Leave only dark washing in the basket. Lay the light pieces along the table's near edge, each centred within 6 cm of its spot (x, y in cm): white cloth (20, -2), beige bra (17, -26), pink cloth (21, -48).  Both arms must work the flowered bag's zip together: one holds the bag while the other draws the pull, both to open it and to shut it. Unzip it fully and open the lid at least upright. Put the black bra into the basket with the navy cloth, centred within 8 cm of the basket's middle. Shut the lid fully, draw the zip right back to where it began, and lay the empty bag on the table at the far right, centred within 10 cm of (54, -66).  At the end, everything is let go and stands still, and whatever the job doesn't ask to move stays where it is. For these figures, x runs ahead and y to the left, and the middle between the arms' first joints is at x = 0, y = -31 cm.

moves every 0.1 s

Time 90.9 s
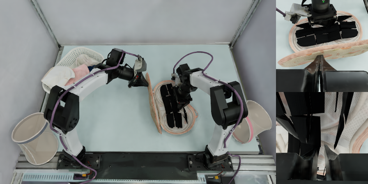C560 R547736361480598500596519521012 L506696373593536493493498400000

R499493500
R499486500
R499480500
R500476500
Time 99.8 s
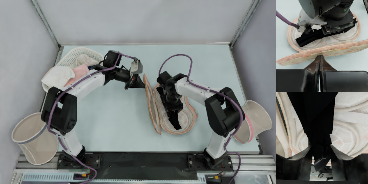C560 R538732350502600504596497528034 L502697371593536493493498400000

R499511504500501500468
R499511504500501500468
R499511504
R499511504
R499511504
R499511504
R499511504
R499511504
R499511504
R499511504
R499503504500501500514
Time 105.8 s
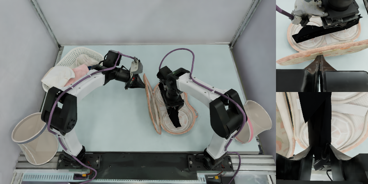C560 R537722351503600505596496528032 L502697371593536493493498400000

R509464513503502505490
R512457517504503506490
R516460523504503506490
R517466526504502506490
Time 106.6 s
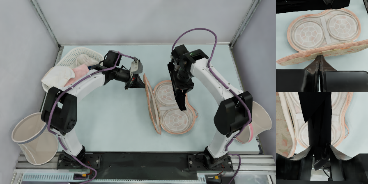C560 R545703367495598517598501519032 L502697371593536493493498400000

R514499537501502503490
R514500538501502502490
R511499536502501502490
R512499539502502503490 L506499501
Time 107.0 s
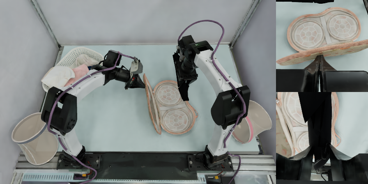C560 R550701378495598521599502514032 L502697371593536493493498400000

R514499539502502503490 L513498503
R513499537502502503490 L517497504
R513500539503502503490 L521498505
R513500538502502503490 L522500505
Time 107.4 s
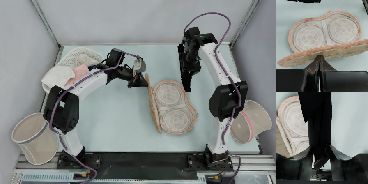C560 R555699390495596526600503509032 L507696372593535492492498400000

R511500537502501504490 L520500505
R513501539502502504490 L520500507
R515502539502502504490 L520500507
R513502535501502503490 L519500507
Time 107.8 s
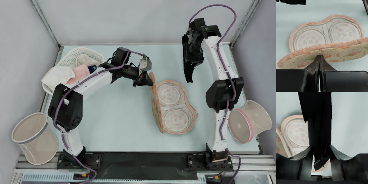C560 R559697401494595531600504505032 L512695373593535492492498400000

R508505523 L522502507
R503508508497499502490 L524503507
R499509498496498502490 L527505507
R498508499497498502490 L528506507
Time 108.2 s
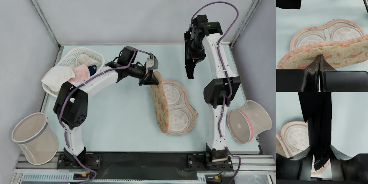C560 R562696406495595531600505503032 L520696375593535492492498400000

R498507503499498502490 L528508507
R498507503499498502490 L528508508
R498506504 L530513501500493497540
R499506504 L531518492499488495540
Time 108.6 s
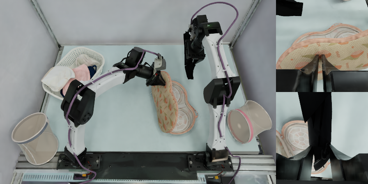C560 R561697406493595531600506504032 L527698376593535492493497400006

R500505503 L527522483498483492540
R501502502 L521520480498482491540
R501498501 L515505485501481489536
R500498501 L510483499505484488523
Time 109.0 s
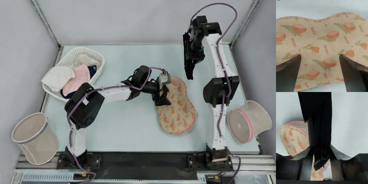C560 R561699407492595529600507505032 L534714366594535502506489401077

R500498501 L509473503507486487500
R500498501 L508472502507487487500
R500498501 L506481497505489490500
R500498501 L505488493503490492500
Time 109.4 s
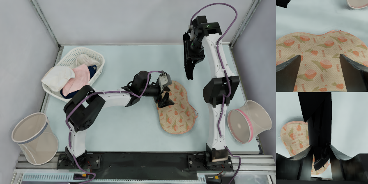C560 R561699407492595529600507505032 L536712365595528511514491401077

L504488495503491493500
L502488497503491493500
L501488497503492493500
L501489496503492493500
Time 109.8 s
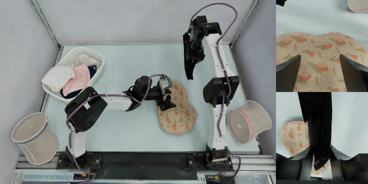C560 R561699407492595529600507505032 L538713363595526517520490403077

L500488497503494494500
L499487499503495495500
L498486501503496495500
L497486502503497496500
